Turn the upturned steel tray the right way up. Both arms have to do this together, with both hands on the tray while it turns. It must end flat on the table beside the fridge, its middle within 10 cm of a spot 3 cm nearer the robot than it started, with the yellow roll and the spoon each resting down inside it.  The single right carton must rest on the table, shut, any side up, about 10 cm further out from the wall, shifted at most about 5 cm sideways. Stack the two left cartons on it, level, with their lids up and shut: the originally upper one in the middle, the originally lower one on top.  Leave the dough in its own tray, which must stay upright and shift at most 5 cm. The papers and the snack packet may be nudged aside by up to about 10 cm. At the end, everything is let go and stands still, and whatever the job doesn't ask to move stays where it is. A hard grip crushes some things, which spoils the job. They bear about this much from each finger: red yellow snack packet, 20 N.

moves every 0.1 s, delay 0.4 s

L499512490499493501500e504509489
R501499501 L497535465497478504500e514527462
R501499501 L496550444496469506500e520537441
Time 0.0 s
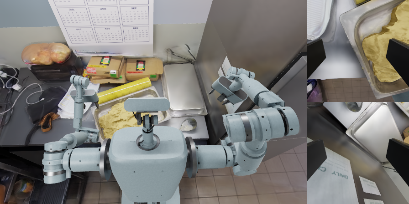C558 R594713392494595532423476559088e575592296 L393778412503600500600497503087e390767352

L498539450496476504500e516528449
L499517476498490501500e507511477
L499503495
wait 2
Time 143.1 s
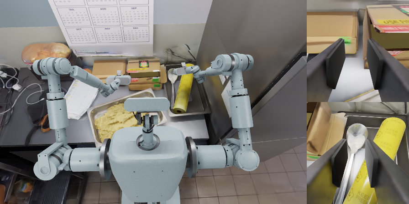C558 R554758481487576563598500519024e593632382 L444757468497564577600500504030e406635379

L500504502500501499500e492506504
L499516508500502497500e476521514
L493532515499503496500e459541522
L481547519498502495500e444558524
L462559519499500496500e434572520
L442568515500498499500e431579510
L427572508499496501500e434578498
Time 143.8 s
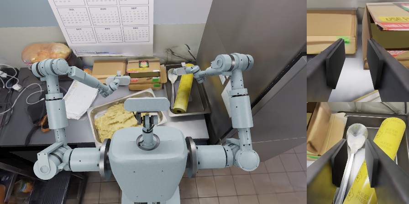C558 R554758481487576563598500519024e593632382 L443764472502564577600497500030e396645383

L422568500499495503500e442569488
L430555494500496505500e456553484
L454535492500497504500e473531488
L482515495e490512495
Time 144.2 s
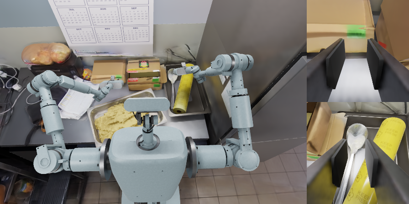C558 R554758481487576563598500519024e593632382 L421790479502564577600495501030e371672387

L497503499
hold
hold
hold
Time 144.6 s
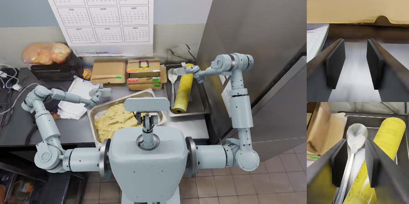C558 R554758481487576563598500519024e593632382 L400806476495564576600500506030e357690383

L498500502500502499500e495500497
L494500505500506499500e487501493
L491499505500506500500e486501492
L493500502e493501496
L498500500
hold
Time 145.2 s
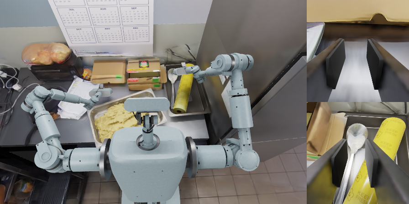C558 R554758481487576563598500519024e593632382 L401806477500564577600500501030e355690382

hold
hold
L500503506
L500505511
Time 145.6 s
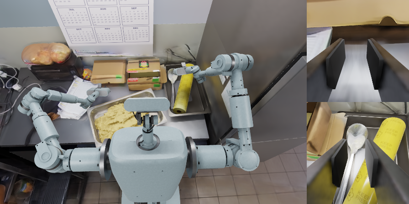C558 R554758481487576563598501519024e593632382 L398806478501564577600500499030e353691380

L500506512
L501507512
L501506509
L501503510
L501501513
L501500514
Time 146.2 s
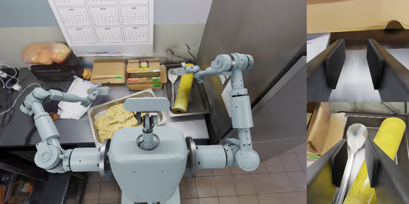C558 R554758481487576563598501519024e593632382 L398808482501564577600500499030e354692381

L501501512
L500485504
L500469497
L497461499
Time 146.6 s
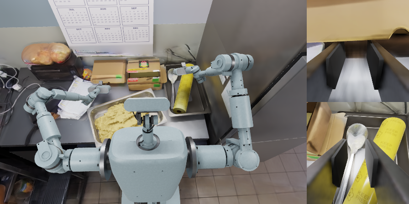C558 R554758481487576563598501519024e593632382 L398809488501564577600500499030e357692383

L492461501
L484461504
L478461507
L473461511
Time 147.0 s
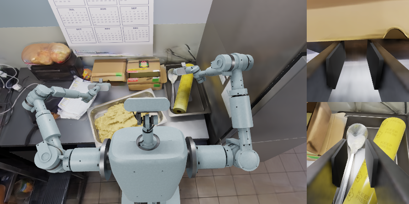C558 R554758481487576563598501519024e593632382 L399800488502565576600500498030e357685382

L471461513
L471461516
L472460519
L475460522
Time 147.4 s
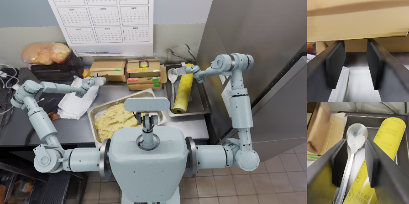C558 R554758481487576563598501519024e593632382 L392786490502565576600500498030e353674379

L479462524
L487478515
L497493504
hold
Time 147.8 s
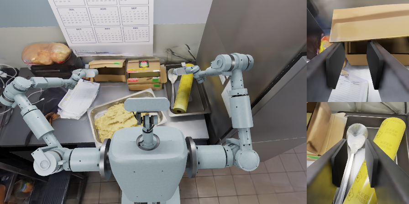C558 R554758481487576563598501519024e593632382 L378768497501565576600499499030e350662375

hold
hold
L500514501e498513503
L498546501500502500500e489544505
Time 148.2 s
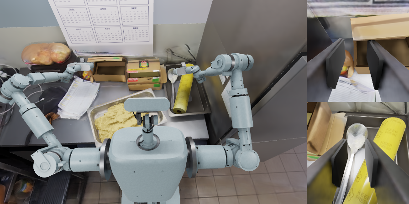C558 R554758481487576563598501519024e593632382 L374761501501564577600500499030e351659375

L490569497e480566502
L485560493e483555498
L492528494e493524498
L498506498
hold
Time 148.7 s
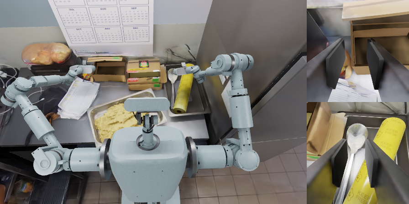C558 R554758481487576563598501519024e593632382 L374777502503564577600500496030e349669376

hold
hold
L499504504e505502504
L498512514500499501500e512513509
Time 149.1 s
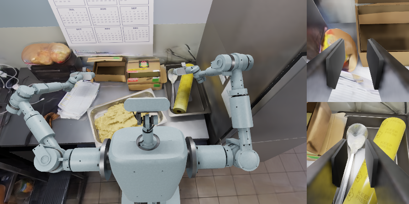C558 R554758481487576563598501519024e593632382 L371785500502564576600500497030e346681376

L498519525e520525514
L501528527e525534515
L503528526499499500500e527537514
L506525520e524534510
L506517511e515523505
L503508503e505510501
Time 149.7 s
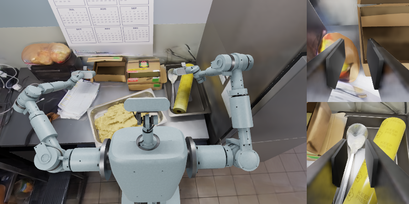C558 R554758481487576563598501519024e593632382 L370791510501564577600500498030e352688380

L501502500
hold
hold
hold
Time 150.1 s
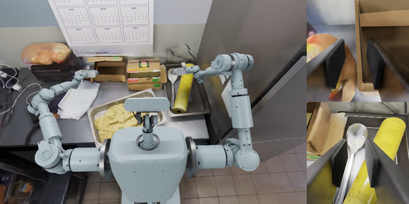C558 R554758481487576563598501519024e593632382 L371797516500564577600501499030e359697383

L500501500500500500470
L500500500500500500470
L500500500500500500487
hold
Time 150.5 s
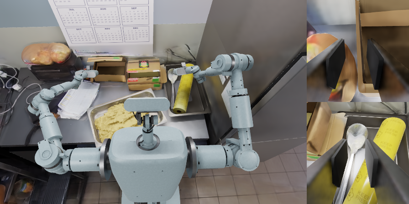C558 R554758481487576563598501519024e593632382 L371797516500564577600501499030e359698383

hold
hold
hold
hold
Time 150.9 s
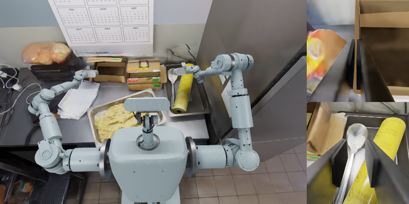C558 R554758481487576563598501519024e593632382 L371797516500564577600500500002e359698383

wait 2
L498495497
L497490494
L497481489
L495473486
L495468475
L495465463
L497460462
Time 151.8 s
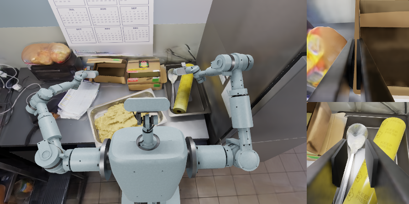C558 R554758481487576563598501519024e593632382 L372796513501565576600501498002e357694382

L499455465
L500448474
L500444483
L502443493
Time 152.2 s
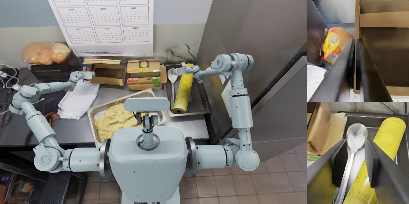C558 R554758481487576563598501519024e593632382 L370782498501565576600502497001e345676374

L502443500
L508445502
L513446502
L521450502
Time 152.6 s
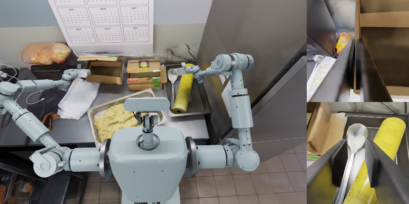C558 R554758481487576563598501519024e593632382 L369760489500565576600501498001e342656365

L528453502
L517473501
L504492501
hold
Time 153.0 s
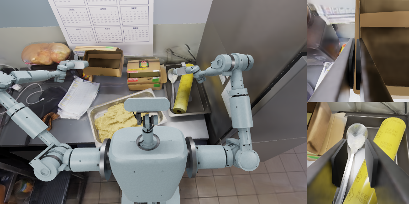C558 R554758481487576563598501519024e593632382 L373741489500565576600501499001e349639363

hold
hold
hold
L503499501e502500501
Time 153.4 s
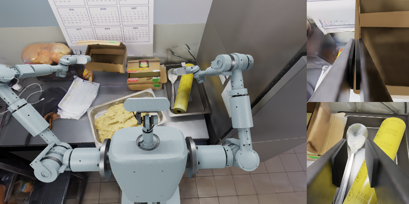C558 R554758481487576563598501519024e593632382 L380732490500565576600502498001e358629362

L512497503e513496504
L524497505499499500500e530490509
L535496507499498500500e547487512
L545496507499498501500e559486513
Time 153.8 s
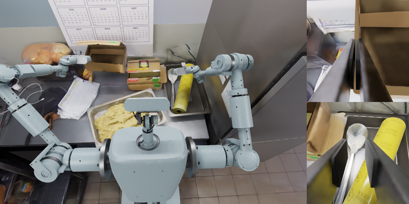C558 R554758481487576563598501519024e593632382 L380732490500565576600501499001e361628363

L553498506499498502500e569488512
L560500505e577492508
L564503502500498501500e582497504
L565506499e582503499
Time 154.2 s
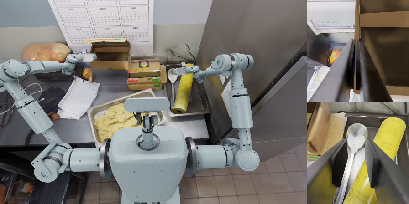C558 R554758481487576563598501519024e593632382 L391731492499566575600500502001e373625366

L565509496501499501499e579508495
L560511494501498501499e573512491
L554512492e564515489
L546512492501500500499e552515488
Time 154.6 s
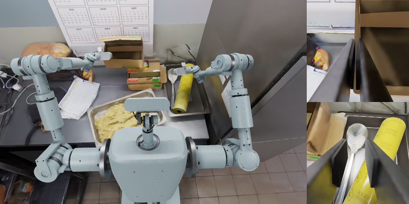C558 R554758481487576563598501519024e593632382 L421731494496566575600500506001e409623369

L533510493502500500499e538512490
L519506495e522508494
L507502498e508503498
hold
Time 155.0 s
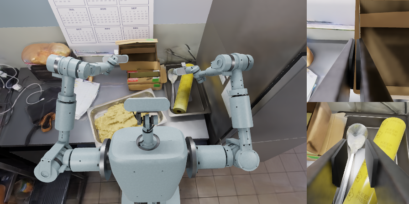C558 R554758481487576563598501519024e593632382 L446736492495565576600500507001e435628366

hold
hold
hold
L499512502e497506507
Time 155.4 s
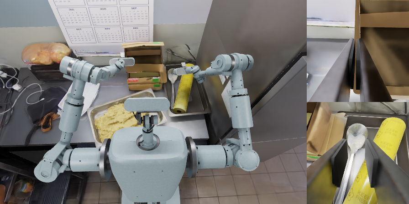C558 R554758481487576563598501519024e593632382 L450738490494564576600501507001e443631366

L499539504499500500500e483520525
L499557503e471531538
L500549501e475528530
L500524499e489514514
L500505499
hold
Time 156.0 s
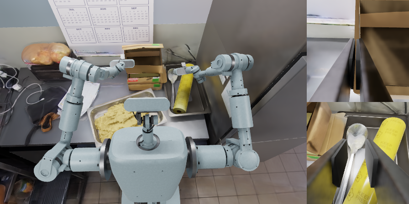C558 R554758481487576563598501519024e593632382 L449751492494564576600501507001e439636371

hold
hold
L500500500501500500530
L500500500501500500529
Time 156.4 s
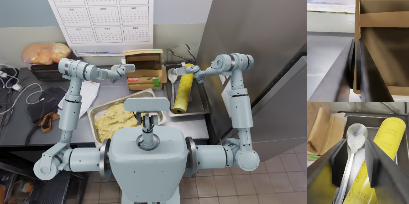C558 R554758481487576563598501519024e593632382 L449756492494565576600500508002e434641376

L500501500500500500515
hold
hold
hold
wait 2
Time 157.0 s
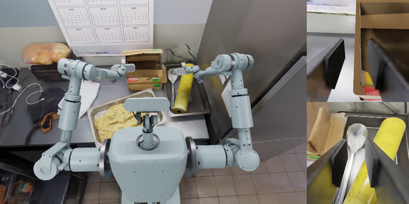C558 R554758481487576563598501519024e593632382 L449756493494564577600500508031e433639376

L501485482
L502470464
L503464460
L503463461e483461474
L503459467e482463472
L504456471500502499500
L504450484500504500500
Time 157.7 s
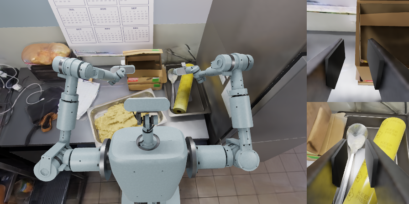C558 R554758481487576563598501519024e593632382 L450747480494564576600500508031e431629369

L503445496500504500500
L504443502502504500500e515477458
L505444505502505500500e510483465
L506466507501503500500
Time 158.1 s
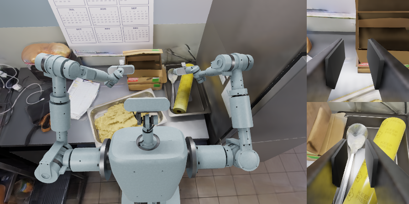C558 R554758481487576563598501519024e593632382 L452729468497565576600500505031e428615355

L506485510
L508495510499501499500e471502519
L508494510499502499500e470502519
L507495510
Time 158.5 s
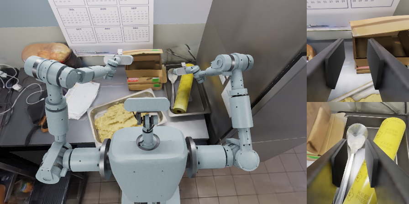C558 R554758481487576563598501519024e593632382 L453707471500563578600501499031e430607344

L507494510500502499500
L507494510
L505495508
L505497507500501500500
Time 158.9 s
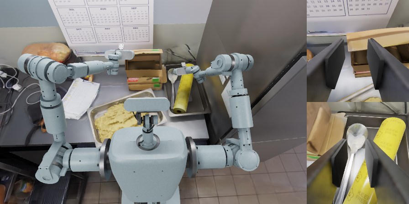C558 R554758481487576563598501519024e593632382 L456705475502564577600500497031e422607348

L505497508e489506511
L505497508e489506511
L505498507500501500500
L504498506
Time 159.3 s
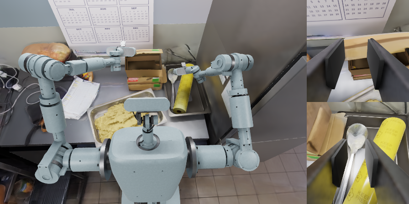C558 R554758481487576563598501519024e593632382 L459703478504564577600500494031e418609352

L503498505500501500500
L503498504
L503499504
L503499504
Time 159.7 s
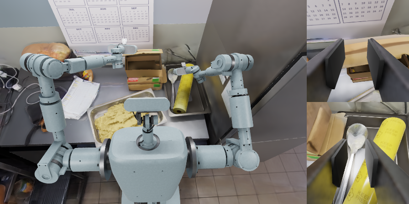C558 R554758481487576563598501519024e593632382 L461702482504564577600501494031e415611356

L502499504500501500500
L502499503
L502499502
L502498502
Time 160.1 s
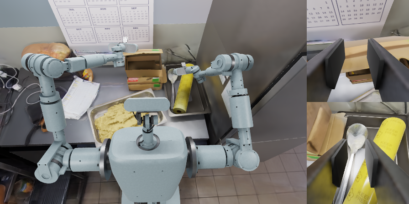C558 R554758481487576563598501519024e593632382 L462701483505564577600501493031e415612357

L501499503
L501499502
L501499502500501499500
L502500502
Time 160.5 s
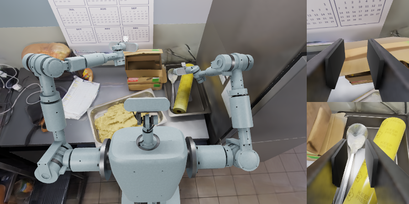C558 R554758481487576563598501519024e593632382 L463700485506564577600501492031e414613358

L501500502
L501499502
L501499502
L501499502
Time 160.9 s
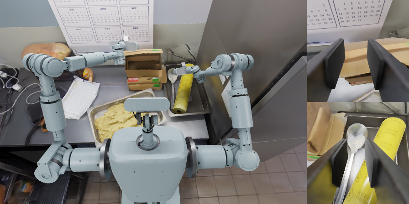C558 R554758481487576563598501519024e593632382 L463700486507564577600500492031e413614359

L501500501
L501500501
L501499502
L501499502
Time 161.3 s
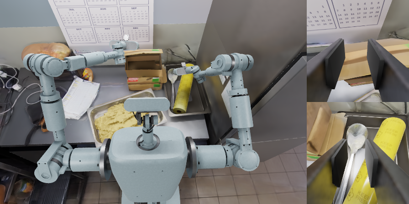C558 R554758481487576563598501519024e593632382 L464699486507563577600500491031e413614360

hold
hold
hold
hold
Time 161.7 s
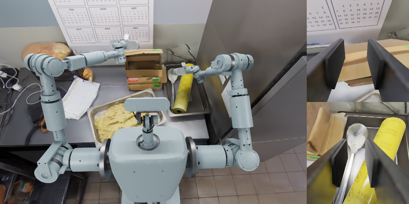C558 R554758481487576563598501519024e593632382 L464699487507563577600500491031e413615360

L500504501499501501500e497503504
L499513503e496508509
L497525505499499501500e497513515
L497536506e497520520
L499545507499499501500e496525525
L500550506e496530527
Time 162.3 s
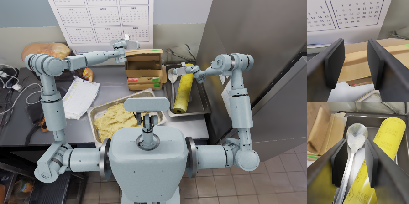C558 R554758481487576563598501519024e593632382 L464701488507564577600501490031e412617363

L503553504e495533527
L504554502e495535526
L506552499e496535523
L507547497500501499500e496532520
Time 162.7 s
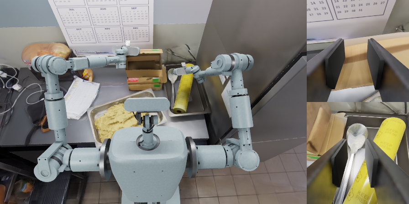C558 R554758481487576563598501519024e593632382 L464716490505565576600502492031e410625370

L507540497e496528515
L505530497500501499500e497521511
L504518497e498512506
L501507499e499505502
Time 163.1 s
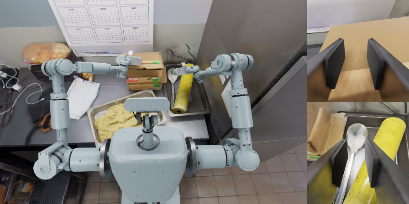C558 R554758481487576563598501519024e593632382 L466740491506564576600501491031e408640381

hold
hold
hold
hold
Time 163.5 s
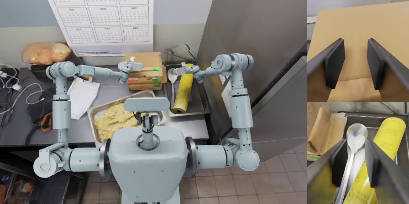C558 R554758481487576563598501519024e593632382 L468748490507565576600501490031e407647385

L500501500
L500502500
L500503500
L500502500
L500502500
L500502500
L500503500
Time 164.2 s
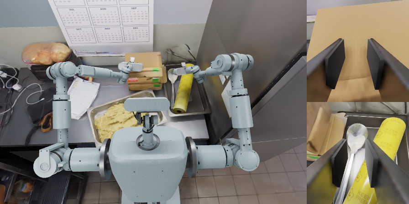C558 R554758481487576563598501519024e593632382 L468749490507565576600501490031e407647385

L500502500
L500502500
L500502500
L500503500
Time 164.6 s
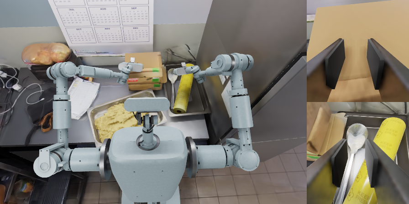C558 R554758481487576563598501519024e593632382 L468750490507565576600501490031e407648385

L500502500
hold
hold
hold
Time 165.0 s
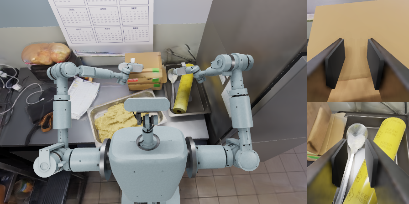C558 R554758481487576563598501519024e593632382 L468751490507565576600501490031e407648386

hold
L490486488500500499540
L480472477500500499540
L477466474501500500540
L477465474501500500519
L477465475
